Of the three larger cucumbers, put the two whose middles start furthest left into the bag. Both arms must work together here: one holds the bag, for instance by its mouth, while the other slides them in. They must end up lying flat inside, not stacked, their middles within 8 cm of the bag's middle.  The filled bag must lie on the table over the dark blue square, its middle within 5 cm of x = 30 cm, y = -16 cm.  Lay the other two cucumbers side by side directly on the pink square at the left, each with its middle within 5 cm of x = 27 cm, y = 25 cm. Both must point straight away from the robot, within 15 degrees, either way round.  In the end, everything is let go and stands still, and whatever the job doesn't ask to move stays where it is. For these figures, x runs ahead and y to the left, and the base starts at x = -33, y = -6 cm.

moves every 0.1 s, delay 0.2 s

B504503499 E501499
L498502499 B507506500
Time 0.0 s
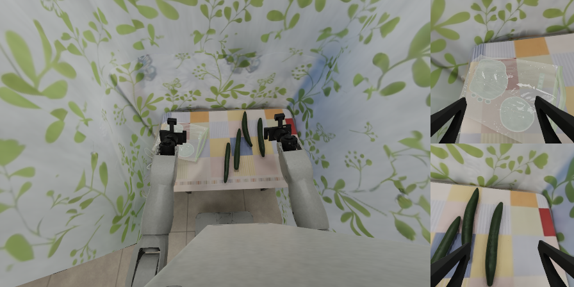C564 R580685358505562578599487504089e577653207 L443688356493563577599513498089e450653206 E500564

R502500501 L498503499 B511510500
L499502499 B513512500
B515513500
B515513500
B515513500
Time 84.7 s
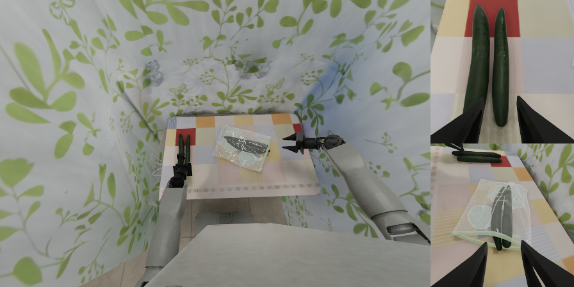C565 R594691342421555528522483596044e636630223 L455724325499572569600499503042e459648185 E500564

hold
hold
hold
hold
hold
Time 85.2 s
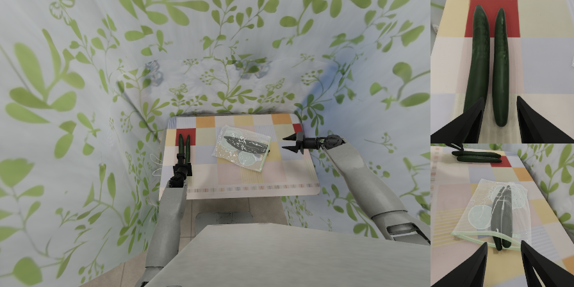C565 R594691342421555528522483596044e636630223 L455724325499572569600499503042e459648185 E500564

hold
hold
hold
hold
hold
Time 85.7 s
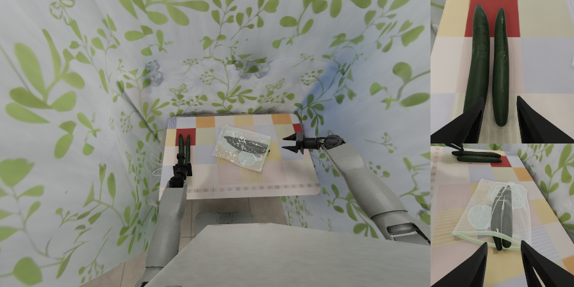C565 R594691342421555528522483596044e636630223 L455724325499572569600499503042e459648185 E500564

done
